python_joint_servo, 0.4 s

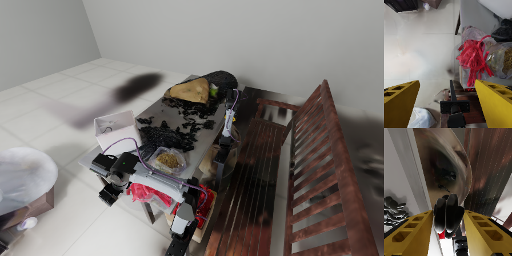R joints -79 112 85 -65 3 13, 60 -657 78, -5 3 -100, -100 3 5, 48. L joints 12 78 97 -84 6 12, 274 351 309, 44 -2 -90, -3 -100 1, 93. Camera -168 540 950, 35 -68 -64, -89 -45 0
right.servo_j([-1.375, 1.946, 1.477, -1.138, 0.049, 0.222])
right.gripper.move(0.048)
left.servo_j([0.208, 1.361, 1.696, -1.468, 0.106, 0.213])
left.gripper.move(0.093)

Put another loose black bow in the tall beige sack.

right.servo_j([-1.433, 1.941, 1.467, -1.110, 0.004, 0.068])
right.gripper.move(0.067)
